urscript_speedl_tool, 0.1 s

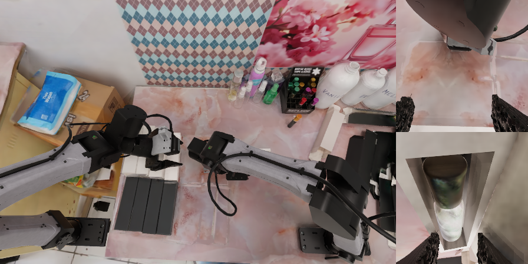R 147 678 157, 50 84 19, -3 -21 98, 34. L -67 606 169, 80 60 -1, 0 -1 -100, 66. Camera 728, -1 93 37, 100 1 0

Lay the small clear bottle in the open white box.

speedl(in_tool([-0.013, 0.003, -0.046, 0.29, 0.57, -0.08]), a=5) # right
rq_move(166) # right
speedl(in_tool([0.000, 0.000, 0.000, 0.00, 0.00, 0.00]), a=5) # left
rq_move(76) # left
